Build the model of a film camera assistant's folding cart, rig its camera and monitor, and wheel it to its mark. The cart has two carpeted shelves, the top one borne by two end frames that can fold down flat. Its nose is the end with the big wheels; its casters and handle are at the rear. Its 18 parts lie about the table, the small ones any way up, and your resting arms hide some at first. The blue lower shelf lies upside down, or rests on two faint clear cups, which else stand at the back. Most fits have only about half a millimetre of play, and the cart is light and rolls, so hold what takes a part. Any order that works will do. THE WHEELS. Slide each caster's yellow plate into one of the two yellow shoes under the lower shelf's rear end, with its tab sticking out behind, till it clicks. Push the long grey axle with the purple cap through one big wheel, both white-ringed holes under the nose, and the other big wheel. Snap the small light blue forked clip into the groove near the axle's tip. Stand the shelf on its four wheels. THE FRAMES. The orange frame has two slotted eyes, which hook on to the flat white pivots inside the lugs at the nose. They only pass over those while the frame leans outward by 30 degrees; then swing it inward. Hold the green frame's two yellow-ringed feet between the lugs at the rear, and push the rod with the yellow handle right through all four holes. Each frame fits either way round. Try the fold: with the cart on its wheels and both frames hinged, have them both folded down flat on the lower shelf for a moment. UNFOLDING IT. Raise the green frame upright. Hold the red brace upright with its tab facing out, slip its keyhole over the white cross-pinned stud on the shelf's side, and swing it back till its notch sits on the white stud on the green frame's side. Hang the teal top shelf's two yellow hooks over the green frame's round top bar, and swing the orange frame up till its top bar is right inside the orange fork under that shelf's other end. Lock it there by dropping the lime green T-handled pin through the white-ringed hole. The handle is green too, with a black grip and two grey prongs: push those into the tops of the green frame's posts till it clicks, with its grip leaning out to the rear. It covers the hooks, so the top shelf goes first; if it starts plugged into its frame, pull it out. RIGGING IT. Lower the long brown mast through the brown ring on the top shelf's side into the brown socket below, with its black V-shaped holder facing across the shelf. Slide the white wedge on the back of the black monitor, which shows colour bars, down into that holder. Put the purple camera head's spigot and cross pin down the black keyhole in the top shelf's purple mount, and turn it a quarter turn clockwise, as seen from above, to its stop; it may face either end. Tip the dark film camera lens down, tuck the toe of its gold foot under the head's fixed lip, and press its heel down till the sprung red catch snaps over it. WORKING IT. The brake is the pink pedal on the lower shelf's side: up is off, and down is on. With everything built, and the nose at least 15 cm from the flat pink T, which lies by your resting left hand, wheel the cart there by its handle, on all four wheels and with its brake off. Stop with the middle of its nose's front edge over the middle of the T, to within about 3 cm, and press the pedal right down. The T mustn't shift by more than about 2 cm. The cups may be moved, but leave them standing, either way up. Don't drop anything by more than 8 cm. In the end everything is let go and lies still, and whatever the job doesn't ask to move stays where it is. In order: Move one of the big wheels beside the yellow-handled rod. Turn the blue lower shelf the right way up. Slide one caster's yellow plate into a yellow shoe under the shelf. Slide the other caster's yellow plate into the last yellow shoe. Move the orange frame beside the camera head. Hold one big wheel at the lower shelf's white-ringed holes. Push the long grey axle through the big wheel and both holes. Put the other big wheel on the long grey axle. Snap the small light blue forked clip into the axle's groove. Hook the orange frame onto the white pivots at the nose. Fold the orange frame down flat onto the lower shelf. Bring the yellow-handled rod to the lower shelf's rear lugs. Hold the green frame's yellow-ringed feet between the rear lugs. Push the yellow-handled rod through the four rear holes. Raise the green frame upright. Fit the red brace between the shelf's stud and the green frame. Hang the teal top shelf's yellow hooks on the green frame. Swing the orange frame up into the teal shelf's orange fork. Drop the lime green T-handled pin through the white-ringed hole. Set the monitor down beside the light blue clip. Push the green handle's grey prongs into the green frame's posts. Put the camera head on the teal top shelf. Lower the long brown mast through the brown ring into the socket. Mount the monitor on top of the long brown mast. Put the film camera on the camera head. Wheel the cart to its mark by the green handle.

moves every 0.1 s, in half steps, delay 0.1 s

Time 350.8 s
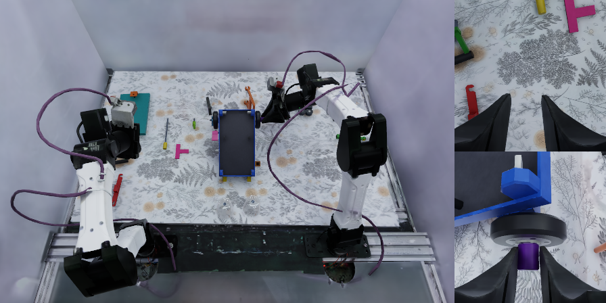C560 R528702394408540499500503600017 L431684362511572569599500484025

R499582522
R500554520506502501490
R500548520506502501490
R499542517506502501490
